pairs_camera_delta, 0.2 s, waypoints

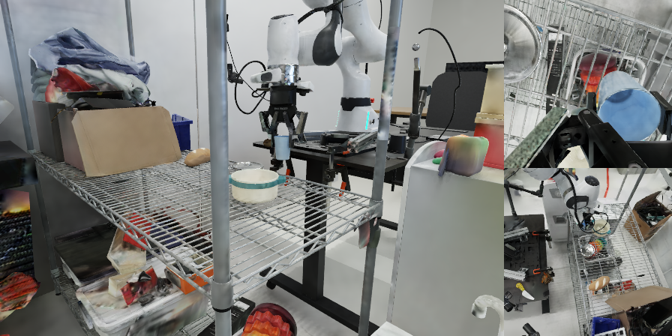R 88 -68 939, 1 98 22, 88 9 -47, 48. Camera 293, 0 -97 -25

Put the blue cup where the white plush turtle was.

position x=+40 y=+27 z=-63 rotation rx=+2.0 ry=+1.0 rz=+0.8 grip=-40
